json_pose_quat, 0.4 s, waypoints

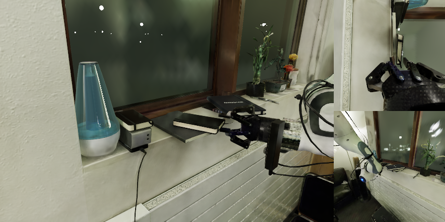R 706 113 20, 93 36 -1, 1 0 100, 44. Camera 317 683 278, 72 -62 -31, -65 -76 0
{"arm": {"position": [0.706, 0.113, 0.020], "rotation": [0.399, 0.401, 0.586, 0.581], "gripper": 0.044}}

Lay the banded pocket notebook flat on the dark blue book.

{"arm": {"position": [0.704, 0.113, 0.021], "rotation": [0.398, 0.401, 0.586, 0.581]}}
